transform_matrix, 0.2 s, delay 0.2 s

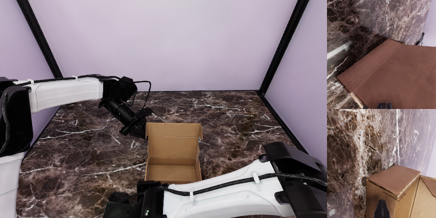R 157 52 46, 76 10 -64, 65 1 76, 0. L 296 55 124, -35 -70 -63, -8 -64 76, 0. Camera -87 1 580, 76 0 -65, 0 -100 -1
right matrix: -0.081 0.646 0.759 0.157 0.995 0.010 0.098 0.052 0.056 0.763 -0.644 0.046; gripper: 0.000
left matrix: 0.934 -0.083 -0.348 0.296 -0.317 -0.644 -0.697 0.055 -0.166 0.761 -0.627 0.124; gripper: 0.000

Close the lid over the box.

right gripper: 0.001
left matrix: 0.870 -0.105 -0.482 0.283 -0.423 -0.662 -0.619 0.047 -0.255 0.742 -0.620 0.128
